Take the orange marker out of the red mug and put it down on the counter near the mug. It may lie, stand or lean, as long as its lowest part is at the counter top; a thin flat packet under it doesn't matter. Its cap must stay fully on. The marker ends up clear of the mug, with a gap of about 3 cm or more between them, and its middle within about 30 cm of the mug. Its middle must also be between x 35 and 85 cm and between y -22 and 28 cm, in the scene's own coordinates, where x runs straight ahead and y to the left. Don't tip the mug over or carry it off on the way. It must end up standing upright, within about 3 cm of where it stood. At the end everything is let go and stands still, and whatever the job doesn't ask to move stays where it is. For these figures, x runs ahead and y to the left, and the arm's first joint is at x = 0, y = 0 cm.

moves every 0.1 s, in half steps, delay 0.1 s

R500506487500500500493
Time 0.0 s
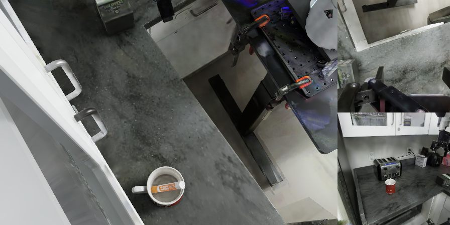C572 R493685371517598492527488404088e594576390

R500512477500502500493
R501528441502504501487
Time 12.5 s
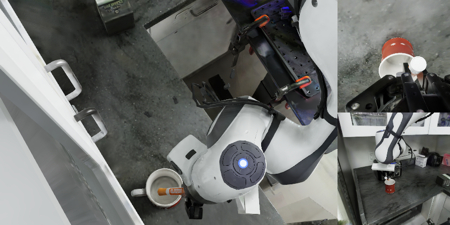C572 R505726278482598500496499400017e579592349

R501476520500506504490
R501478515501506503490
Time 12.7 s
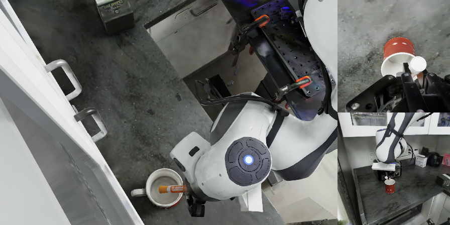C572 R506725279481598500496499400017e580591350

R502478511501506503490
R503478510501506503490
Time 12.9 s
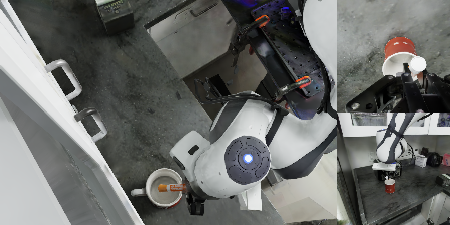C572 R506725279481598500496499400017e580591350

R505480510
R505484508
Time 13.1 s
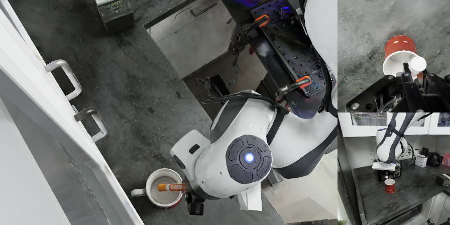C572 R505724279480598500494499400017e580591350

R505490508
R504496506
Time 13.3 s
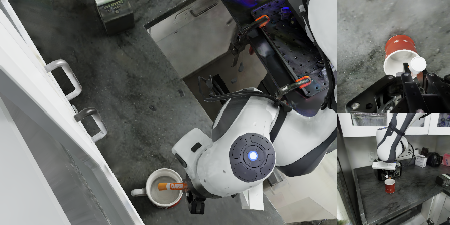C572 R506723280479598500494499400017e581590351

hold
hold
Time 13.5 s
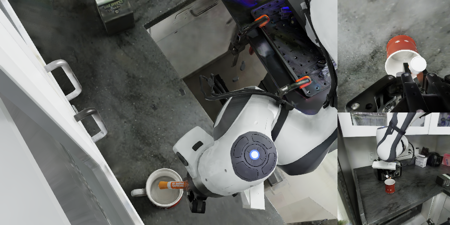C572 R506722280479598501493499400017e582589352

hold
R496502499
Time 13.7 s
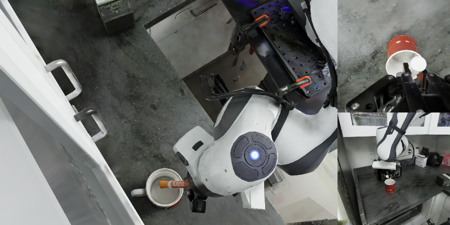C572 R506722281480598501493500400017e582589352

R497502497
R497502497
R497502497
R497502497
R497502497
R497502497
R497502497
R497502497
R497502497
R497502497
R497502497
R496502499
R498504499
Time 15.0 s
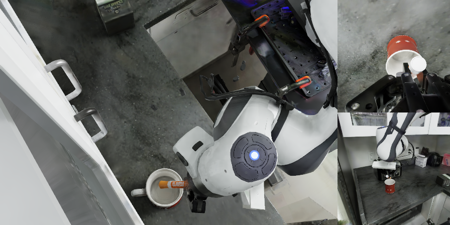C572 R506722280480598501493500400017e582589352

hold
hold
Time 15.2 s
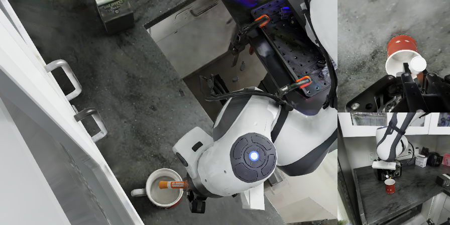C572 R506722280480598501493500400017e581590351

hold
hold
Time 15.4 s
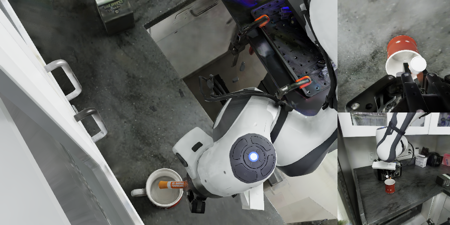C572 R506722280480598502493500400017e581590351

hold
R501500515500504504490
R503500533504508508490
R506510566509524516490
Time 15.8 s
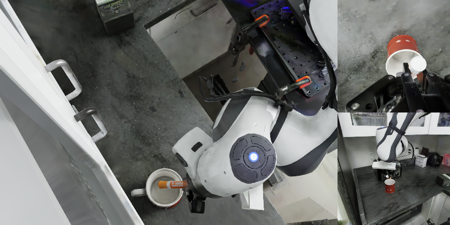C572 R505722281479598502493501400017e581590351

R514518590513536524490
R523526600514546531490
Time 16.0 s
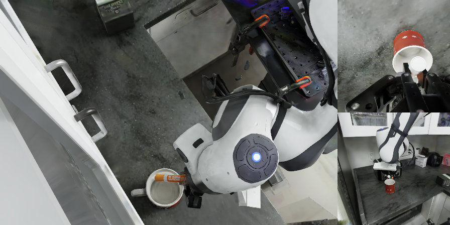C572 R504724286474596507487504401017e582590351

R529532600515550533490
R530538592515554535490
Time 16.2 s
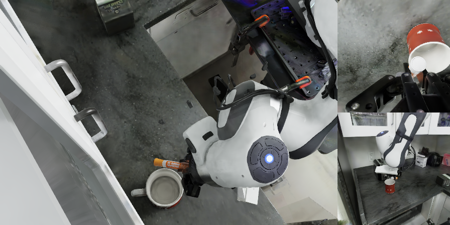C572 R504726293467593515475507403017e585590350

R524546586514556537490
R519558577516556538490
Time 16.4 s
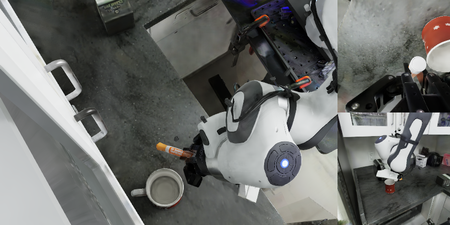C572 R506728300461589524461508408017e587590347

R514566573518556539490
R509578567520556539490
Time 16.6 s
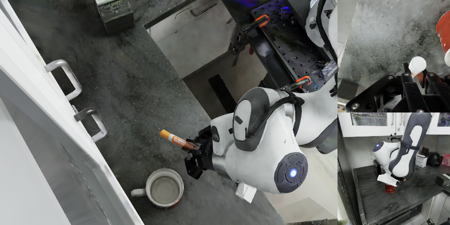C572 R507732306458584534447508415017e590592343

R501586560521554542490
R497600550518548539490
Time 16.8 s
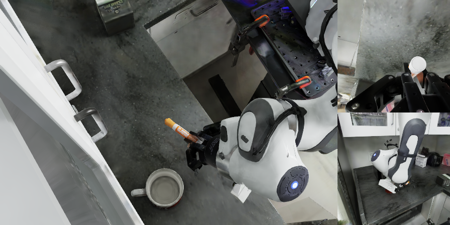C572 R509737312456578545435507424017e591597337

R497612544515544533490
R497606531509530521490
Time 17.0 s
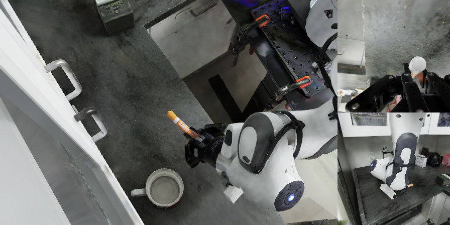C572 R509744316454571554426504433017e592604330

R499594519504518512490
R504570508500510504490
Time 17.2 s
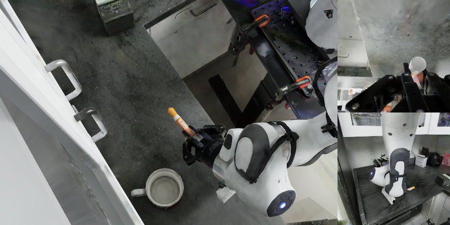C572 R508751319454566559422501438017e593612323

R509554499497506501490
R511538493494504498490
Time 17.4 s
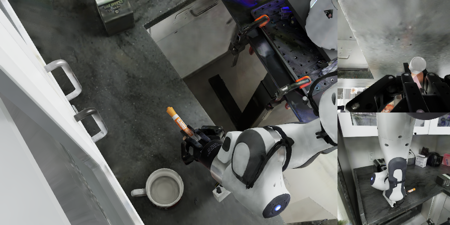C572 R507756321453564561421500439017e593617320

R514528492493504495490
R515522495493504495490
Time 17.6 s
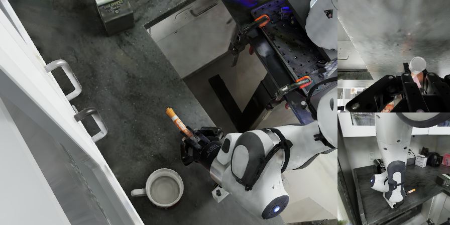C572 R507757321453563562421500439017e593619319

R517520495493506495490
R517520495493506495520
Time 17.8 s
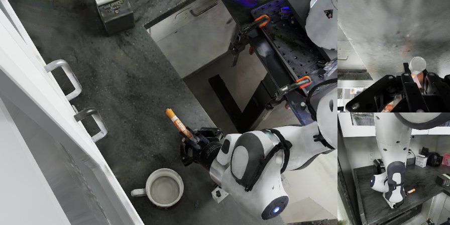C572 R506758320452563561421500439017e593619319

R516518497493504495520
R518518498494504493520
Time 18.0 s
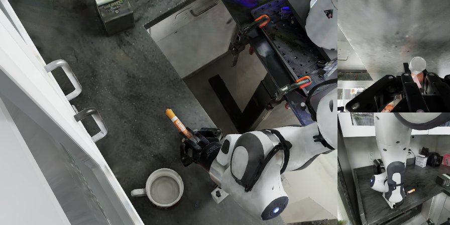C572 R507758320453563561421500439022e593619319

R515516499496504494511
R513498499497502497500
